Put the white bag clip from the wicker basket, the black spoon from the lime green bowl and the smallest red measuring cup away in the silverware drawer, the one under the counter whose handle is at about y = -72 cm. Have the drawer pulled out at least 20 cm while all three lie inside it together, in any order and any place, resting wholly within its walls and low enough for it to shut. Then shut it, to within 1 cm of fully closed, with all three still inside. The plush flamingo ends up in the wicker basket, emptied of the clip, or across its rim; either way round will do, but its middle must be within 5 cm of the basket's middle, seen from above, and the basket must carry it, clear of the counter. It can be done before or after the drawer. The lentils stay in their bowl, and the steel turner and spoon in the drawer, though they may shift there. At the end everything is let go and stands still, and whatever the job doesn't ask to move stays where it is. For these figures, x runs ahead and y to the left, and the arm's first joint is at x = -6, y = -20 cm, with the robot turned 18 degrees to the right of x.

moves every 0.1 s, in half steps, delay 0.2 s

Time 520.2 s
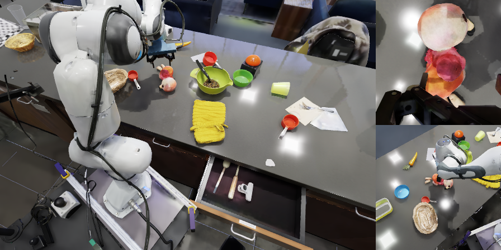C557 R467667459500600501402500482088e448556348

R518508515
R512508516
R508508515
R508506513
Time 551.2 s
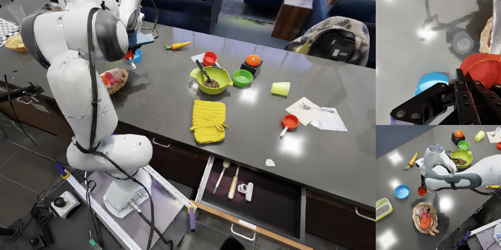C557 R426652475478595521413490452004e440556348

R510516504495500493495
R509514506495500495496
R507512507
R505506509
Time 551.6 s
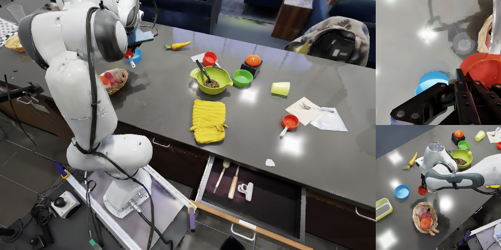C557 R427652474480596520412491453004e440555347

R500500510
R499498506
R499496504
hold
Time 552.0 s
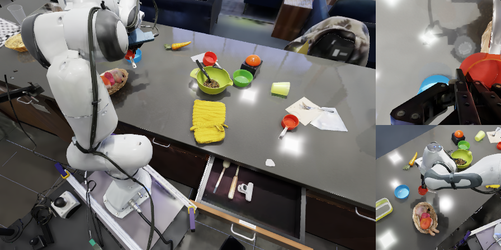C557 R427653475481596519412491453004e440556348

hold
hold
hold
hold
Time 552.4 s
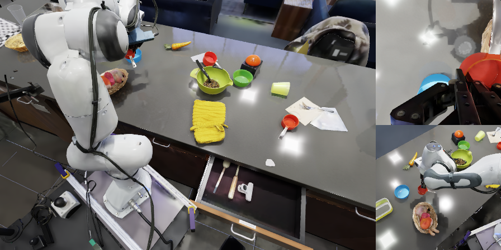C557 R427653476481596519412491453004e441556349

R509502497500502500496e503498496
R536502500500508500496e509498497
R583506503500520500496e518498499
R637508504500532500495e531500499
R693512498500544498496e543500499
R741516488500554498496e555500497
R778518471500564498496e564500492
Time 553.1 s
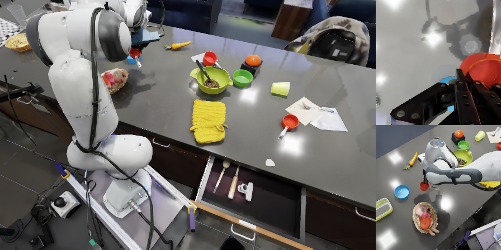C557 R443654476483597520407491465004e444556349

R700516475502546498496e546500493
R718518456504552499496e551500488
R744518432504562499496e556500481
R801522392502578498496e569500473
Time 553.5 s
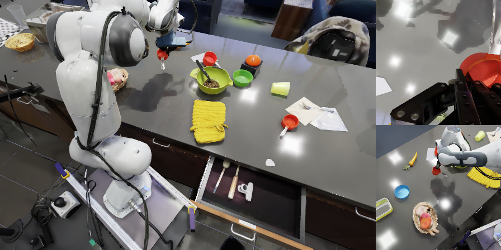C557 R481655471490597522401492492004e453557348

R732518407502560498496e554500476
R747518375502566498496e558500469
R756520342504574499496e559500459
R688516376505558497496e544498466
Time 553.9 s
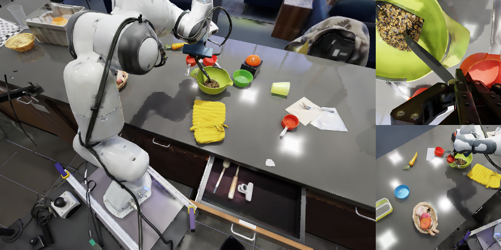C557 R523658456499597523404492527004e462557345

R716518328505566497496e552498456
R727520285503576496496e553500446
R669516332503560496496e539498456
R680518286505568497496e543500446
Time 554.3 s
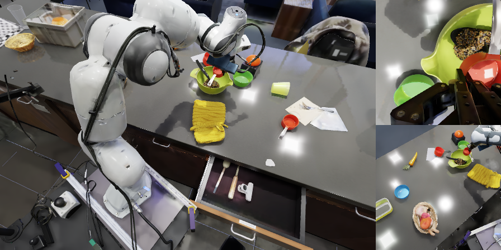C557 R558660430508597522419493559004e470558339

R678518249505576497496e543500436
R628516308505558497496e531500448
R629516261503564496496e532500438
R618518233505572497496e529500432
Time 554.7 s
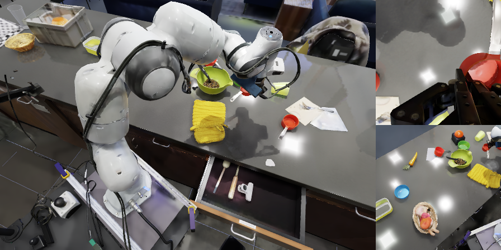C557 R587662394515597517445494584004e477558331

R582514301505556497496e519498446
R576516265505560495496e518500438
R561516246503564494496e515500433
R550518214503570494496e512500425
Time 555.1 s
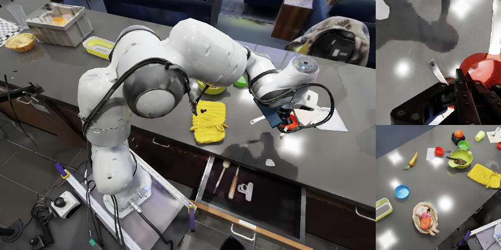C557 R603664356520597512474493596004e482558322

R528514288503550494496e505498442
R514512298503548494496e503498444
R501512316503548494496e498498449
R493512313503550494496e496498447
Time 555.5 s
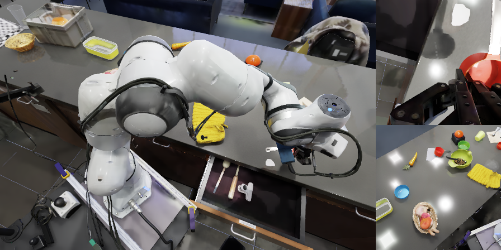C557 R610666316524597505505494600004e484559312

R486512322503544494496e494498450
R484510358503536494496e492498458
R488508413501524494496e492498472
R494506465501514494496e494498487
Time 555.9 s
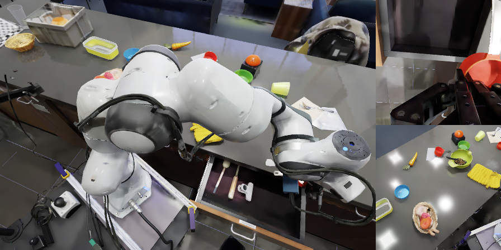C557 R608667287525597500529493596004e484559306

R498504500501506494496
R500504512
R498504512
R499504508
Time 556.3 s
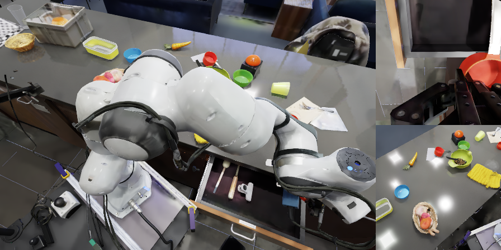C557 R608667281525597498534493594004e484559304

R497504506
R495502503
R496500501
R496496499
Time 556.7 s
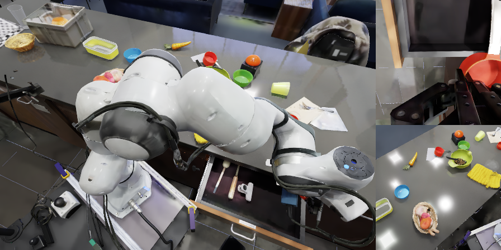C557 R608668283527596499534492594004e484559304

R496494499
R496494499
R496494501
R496496501
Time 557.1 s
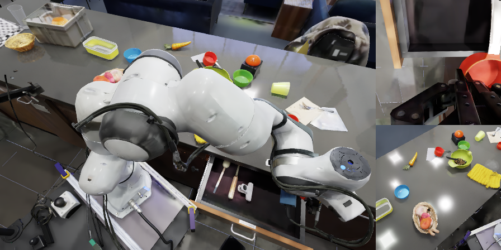C557 R608668282527596499534492594004e484559303

hold
hold
hold
hold
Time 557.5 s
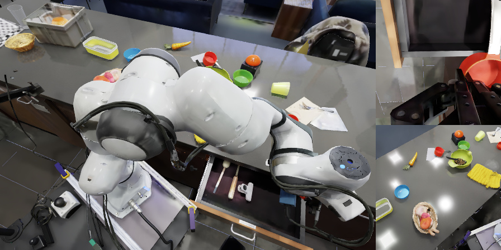C557 R608667282528596499534492594004e484559303

hold
R506528501e517512497
R516600503502498500496e554536492
R522690501e600574486
R518770499e637612481
R518726499e618600484
R509722495e613610488
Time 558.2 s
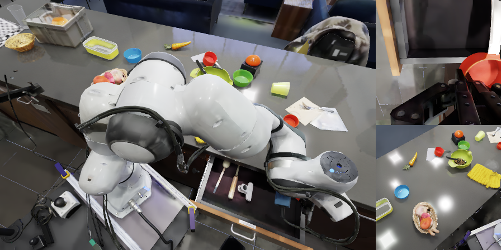C557 R607684283527596499534492594004e490564302

R509662495500498498496e584590493
R517598497e555562499
R523548498
R527514498
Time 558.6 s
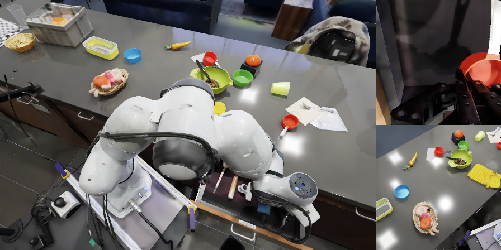C557 R604714283526597499535492593004e503575300

R525500498
R520500499
R516504501
R512508500
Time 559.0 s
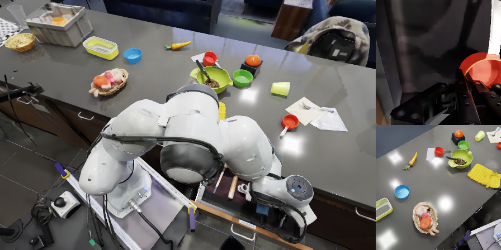C557 R606715282527596499534491593004e505578300

R508510499
R505510497
R501508494
R501502494
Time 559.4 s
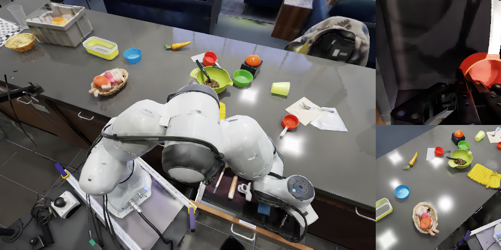C557 R608715283528596500533491594004e506579301

R499498496
hold
hold
R498498502
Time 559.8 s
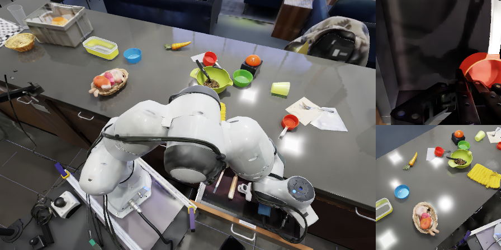C557 R608716282527596499533491594004e506579301

R498498502
R496498501
R496498501
R496498499
R496498499
R496498499
R496498501
R498498502
R496498501
R496498501
R496498501
R496510501
R498520502
R498526502
R500532500
R504528501500502500524
R506522499498502498524
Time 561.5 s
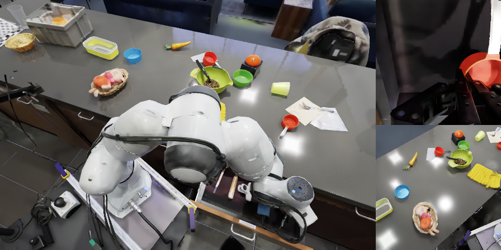C557 R607717282526596499534491594004e506580301

R510516500498502498523
R512512500498502498513
R512512498
R512512498
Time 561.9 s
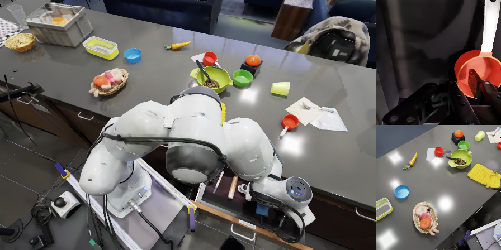C557 R606719283526597499533492594028e507580301

R513512496
R513510496
R511506498
R506502499
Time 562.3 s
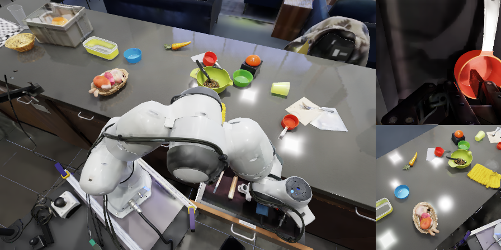C557 R607720283526597499534492594027e507581301

hold
hold
R498454500
R498412500
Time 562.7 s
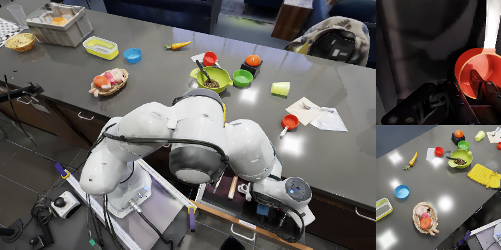C557 R608720283527596499534492594027e508581301

R494374501
R485348506
R477338506501498504520
R467338507501498506520
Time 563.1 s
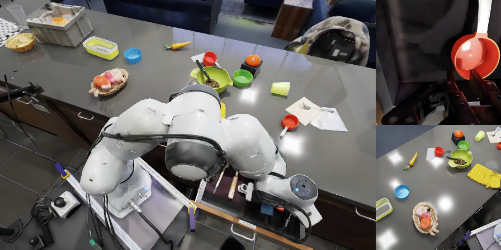C557 R612708282529596498535491593027e504577303

R459346506501498506518
R457350505501498508508
R457398503501498508500
R457442503499498508500
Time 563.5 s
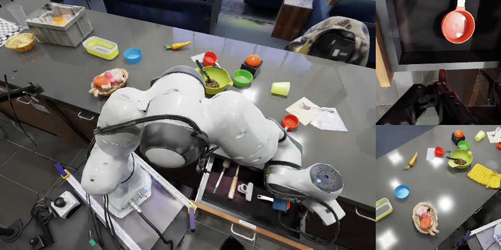C557 R613685282530595499535490593047e495567304

R461480502499498508500
R463502502499498508500
R467506501499498508500
R470504499499498506500
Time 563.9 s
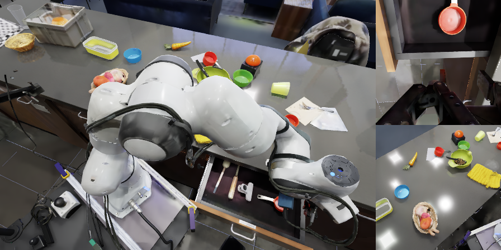C557 R611677282530595499535490593047e490563305

R476498500
R482494499
R488490500
R494492499
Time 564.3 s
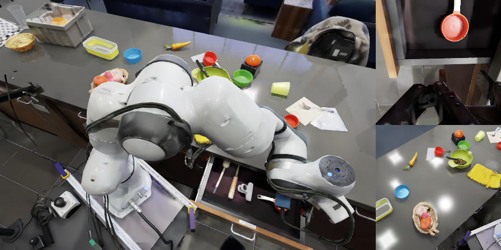C557 R608679283527596499534491594047e489562305

R498496498
hold
R502504498
R504504501
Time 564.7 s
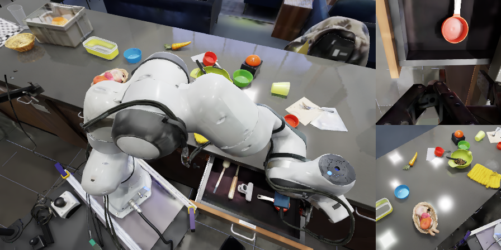C557 R607677282527596499534491594047e488561305

R504504501
R506504503
R506504503
R506502501
R506502501
R504502501
R504502499
R504502499
R504502499
R504502499
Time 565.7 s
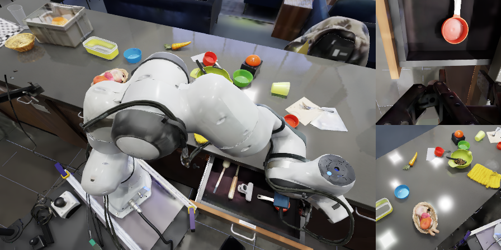C557 R607677283527596499534491594047e488561305

R506500499
R506500499
R506498499
R504500499
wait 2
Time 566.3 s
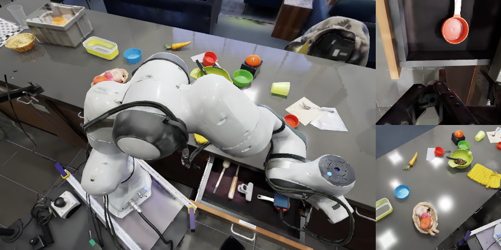C557 R607678283527596499534491594047e488561305

R503500507498496500500e502500502
R505498529498490500500e501500508
R512496563498478502500e503500517
R516492604498462502500e504502527
R517490645497448504500e504502539
R513488682499434506500e504502549
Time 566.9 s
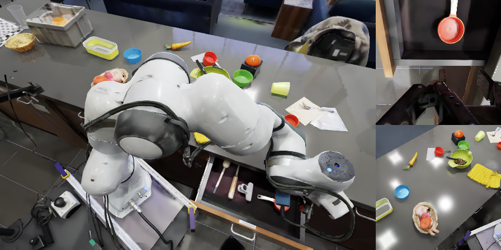C557 R609677289527596500526492596047e488562307

R504486715499422506500e503502557
R493484744501412506500e500504563
R480482766501404504500e497504568
R461478783501396504500e495504572
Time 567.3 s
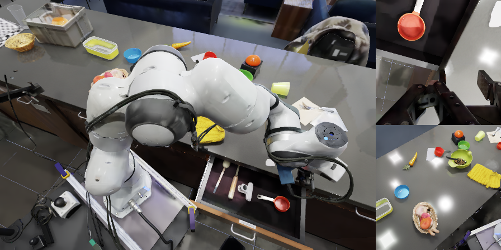C557 R611675319524597508490494599047e489562314

R466484701502424502500e496504552
R449482707504420503500e491504553
R428480721504410503500e489504557
R399474763506394501500e483506568
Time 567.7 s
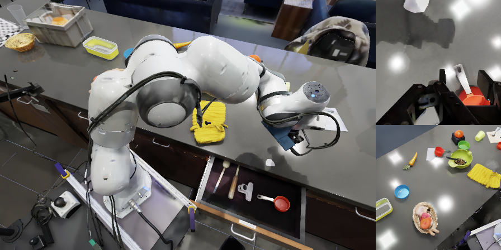C557 R606672357518597517448495585047e487562324

R419478706506420501500e486504552
R397476714508416501500e481504556
R375476715508406499500e477506557
R342470738512392500500e470506562
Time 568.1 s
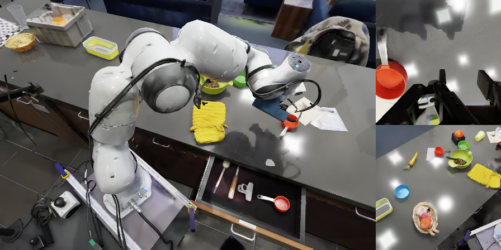C557 R593669392509596525415494553047e485563332

R376476679510420500500e476504549
R362474677512420500500e472504548
R350472666512416500500e470504546
R324468674516406501500e466506549
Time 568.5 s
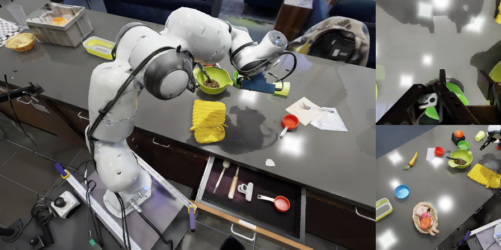C557 R572666423497595531401494510047e481563340

R310466676516406499500e462506551
R311466658518412499500e460504546
R328470628516422501500e465504539
R357474597514436502500e471504530
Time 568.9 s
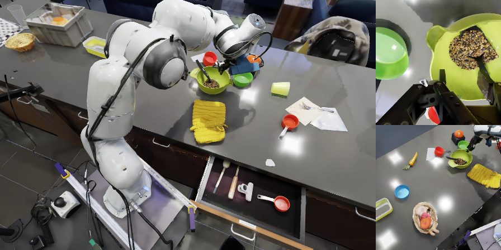C557 R545661449484593532407496464047e476564346

R390478567512450502500e480504523
R428484543510466504500e488504514
R460490522508480503500e492502509
R480494509505488505500
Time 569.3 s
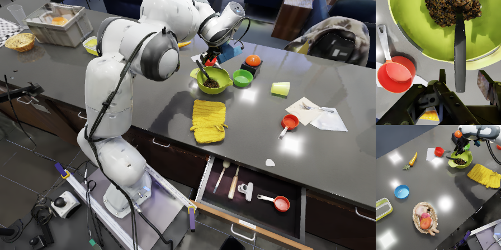C557 R526658462476592532421500439047e472564350

R489494504503494505500
R489494502501496504500
R491494503501496504500
R491494503501496504500
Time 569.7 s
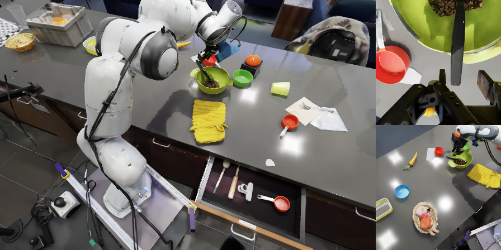C557 R525658463475591532423501437047e471564351

R491494503
R493498503
R496500501
hold
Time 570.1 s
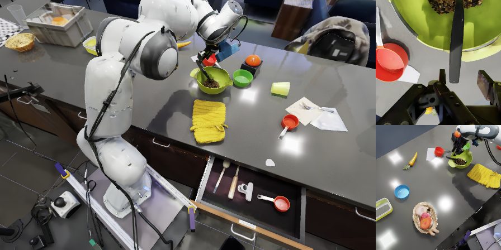C557 R524657463473591532424500435047e471564351

hold
hold
hold
hold
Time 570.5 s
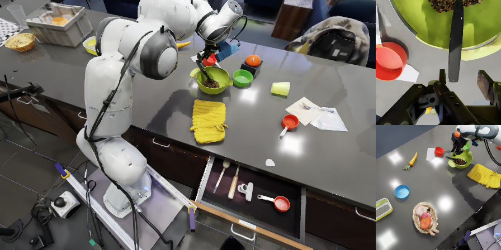C557 R523658464473591532424500435047e471565352

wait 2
R494522513
R488540524
R485552532
R488556537
R492548535
R497532530
R499524522
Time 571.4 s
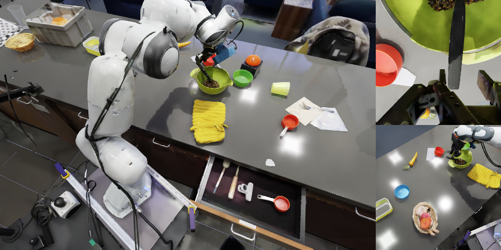C557 R520665467471591530424498435047e472567355

R499518518
R497516516
R496518514
R494518513
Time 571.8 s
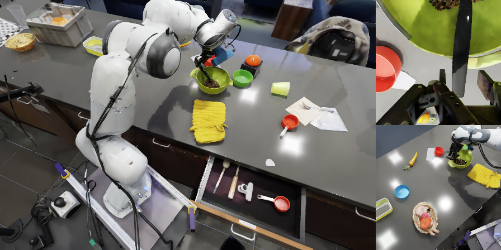C557 R520669468471591530424498435047e472569357

R494520513
R494518511
R496512510
R499508506
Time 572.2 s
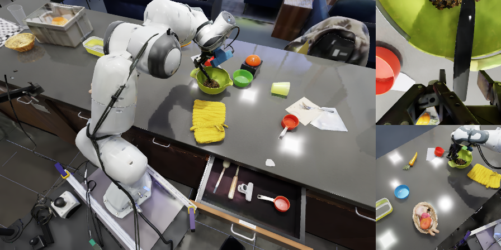C557 R519671469471591530424498435047e472570358

R499504506
R499502506
R499502506
R498502502
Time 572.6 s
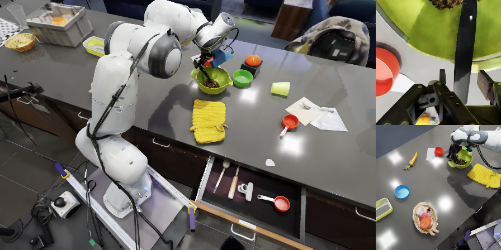C557 R519672470472591531424498435047e472570358

hold
R499502496
R499500494
R501496496
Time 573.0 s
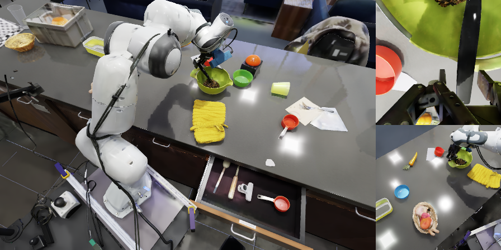C557 R519673471473591532424500435047e472570358

R501494496
R498494498
R498494498
R496496497
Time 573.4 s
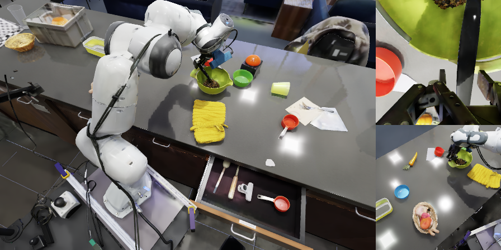C557 R519673470473591532424500435047e473570358

R496496497
R498498498
hold
hold
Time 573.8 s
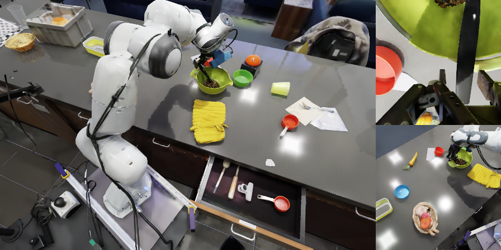C557 R519672470473591532424500435047e472570358

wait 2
R500500498500500500460
R500500498500500500460
R500500498500500500460
R500500500500500500465
